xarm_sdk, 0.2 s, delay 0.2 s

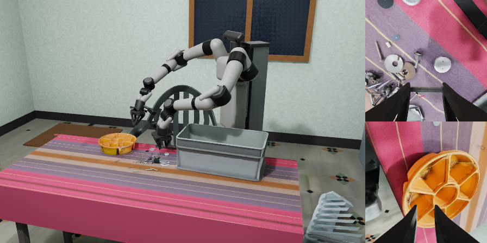R 529 -164 136, 35 24 -91, 62 66 42, 20. L 427 47 61, -6 -21 -98, -99 -14 9, 37. Camera 900 1706 835, -31 -89 -34, -94 33 0
right.set_servo_cartesian([528.7, -163.7, 136.1, 155.3, 4.6, 134.8])
right.set_gripper_position(185)
left.set_servo_cartesian([426.9, 47.5, 60.9, 174.8, -11.5, -80.9])
left.set_gripper_position(348)

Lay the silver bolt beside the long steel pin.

right.set_servo_cartesian([491.5, -146.7, 160.7, 142.6, 3.5, 136.8])
right.set_gripper_position(188)
left.set_servo_cartesian([436.1, 30.7, 91.1, 173.5, -21.5, -89.4])
left.set_gripper_position(0)
